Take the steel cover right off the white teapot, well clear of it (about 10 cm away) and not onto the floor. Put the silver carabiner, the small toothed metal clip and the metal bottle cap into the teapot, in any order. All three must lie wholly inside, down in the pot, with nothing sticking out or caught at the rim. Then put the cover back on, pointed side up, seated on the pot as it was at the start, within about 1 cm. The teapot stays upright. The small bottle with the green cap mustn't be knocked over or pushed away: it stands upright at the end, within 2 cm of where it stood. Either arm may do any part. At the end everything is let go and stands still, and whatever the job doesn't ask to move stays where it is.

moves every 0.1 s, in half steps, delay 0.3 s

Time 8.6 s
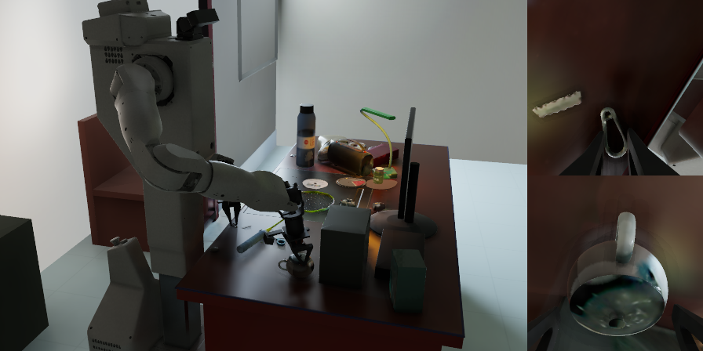C519 R525705633517599502482501598089e430612580 L469720725512594468403505478018e368653794

L502462495
L501470497
L501474497e489494489
L501476497e488494485
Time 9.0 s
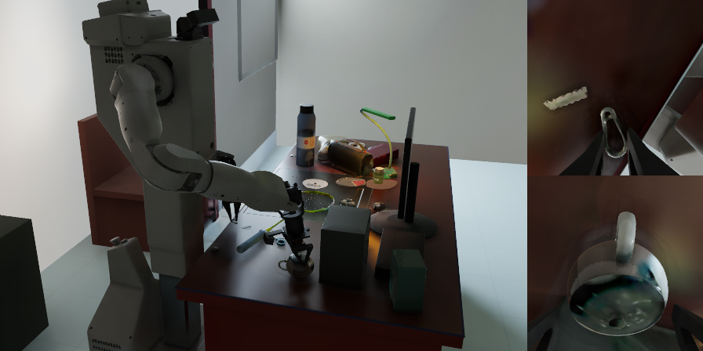C519 R525705633517599502482501598089e430612580 L469715726512594469403504477018e368654795

L500476494
L501476497
L502478499
L500484500
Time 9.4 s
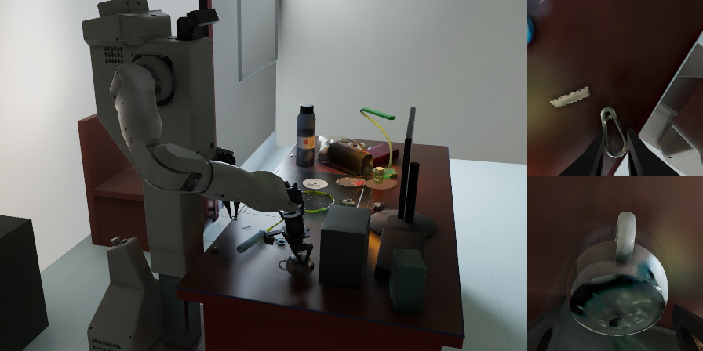C519 R525705633517599502482501598089e430612580 L469711725511594468403504478018e367653794

L500490500e493496494
L499492498
L500492496
L501492497
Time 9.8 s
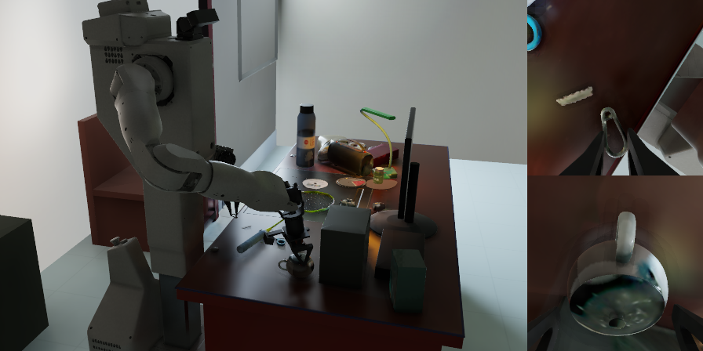C519 R525705633517599502482501598089e430612580 L469710726511594469403505478018e367653794

L501492497
L502492499
L499496498
hold
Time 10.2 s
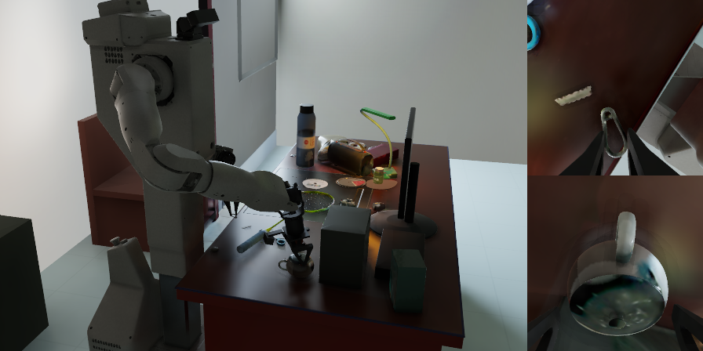C519 R525705633517599502482501598089e430612580 L469709725512594468403505478018e367653793

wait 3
R501504502497500499500
R501508502496500500500
R500506504
R500504504
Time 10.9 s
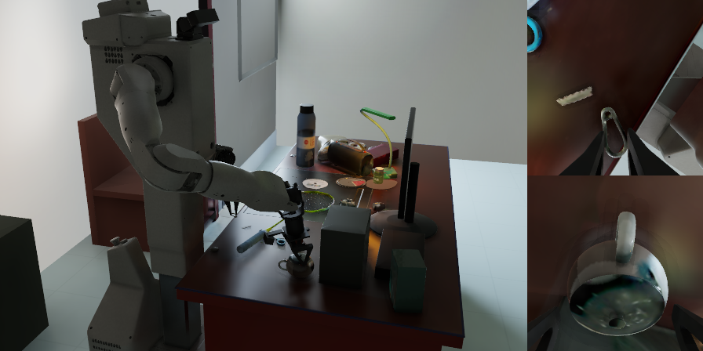C519 R526705633517598502483501598089e430612580 L469709725512594468403504478018e367653793

hold
hold
hold
hold
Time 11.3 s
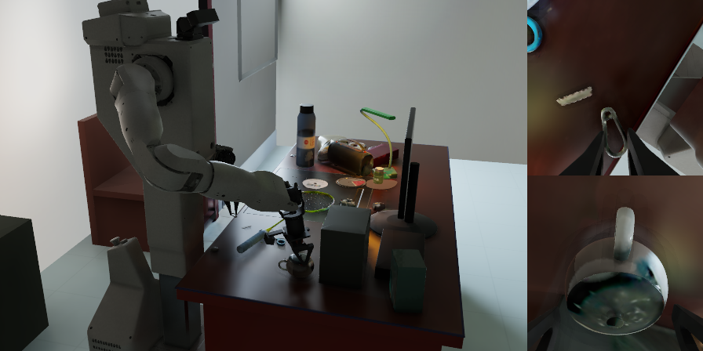C519 R526706633517598501483503598089e430613581 L469709725512594468403504478018e367653793

hold
R498504501
R498504501
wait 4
R502500499500502500481
R502500499500502500481
R500500500500500500491
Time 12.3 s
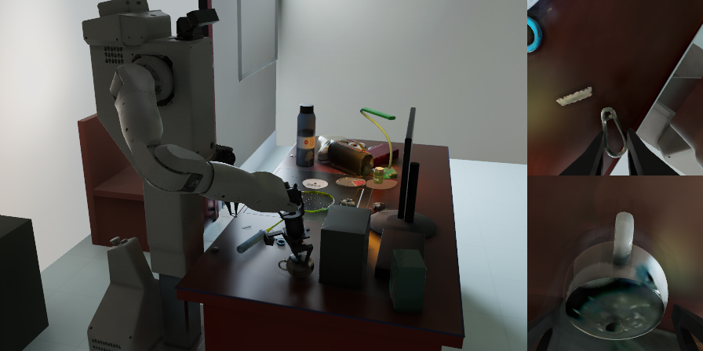C519 R526706633517599500482503598089e430613581 L469709725512594468403504478018e367653793

R500500500500500500494
R501500502500500500494
R501500502500500500494
hold
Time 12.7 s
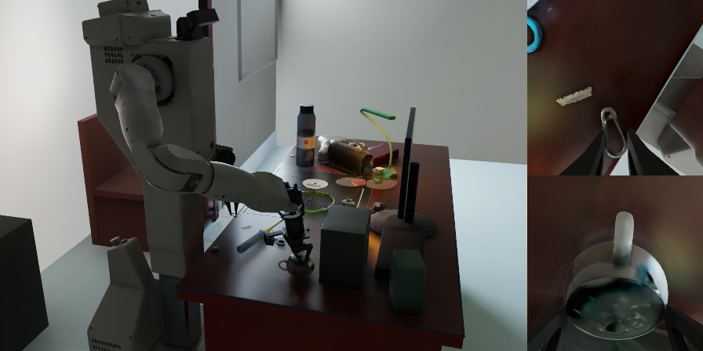C519 R526706633517599500483503598077e430613581 L469709725512594468403504478018e367653793

hold
hold
R500500500500500500504
R500498500500500500514
R500498500502500499508
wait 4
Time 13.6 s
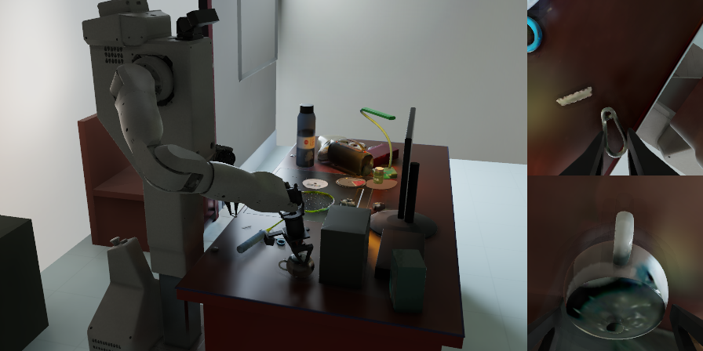C519 R526706633517598500483503598085e430613581 L469709725512594468403504478018e367653793

hold
R500498500
hold
hold
hold
hold
R499498498
R500496500
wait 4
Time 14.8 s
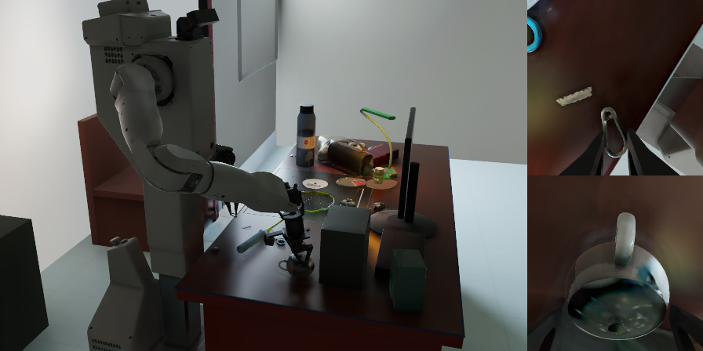C519 R526706633517598500483503598085e430613581 L469709725512594468403504478018e367653793

hold
R500498500
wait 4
R500500500500500500485
R500500500500500500485
R500500500500500500493
R500500500500500500494
R500500500500500500494
R500500500500500500504
